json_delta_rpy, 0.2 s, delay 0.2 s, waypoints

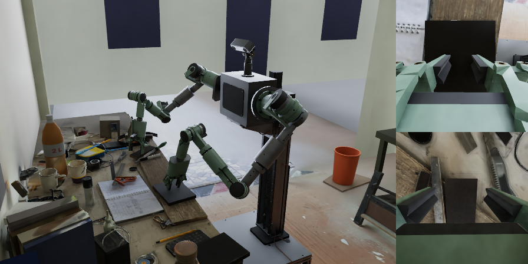R 545 -398 44, 20 13 -97, 54 -84 0, 75. L 497 88 51, 3 -41 -91, -100 -8 0, 38. Base. Head 0 45. Camera 1024 1485 870, -40 -85 -34, -90 43 0

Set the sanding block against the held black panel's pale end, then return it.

{"right": {"position": {"x": -1.7, "y": -0.3, "z": -11.7}, "rotation": {"roll": -0.1, "pitch": 0.6, "yaw": -0.8}, "grip": 0.48}, "left": {"position": {"x": 0.2, "y": -1.4, "z": -4.1}, "rotation": {"roll": -0.1, "pitch": 0.2, "yaw": -0.1}, "grip": 0.53}, "base": {"forward": -1.1, "left": -0.4, "turn_left": 0.0}}
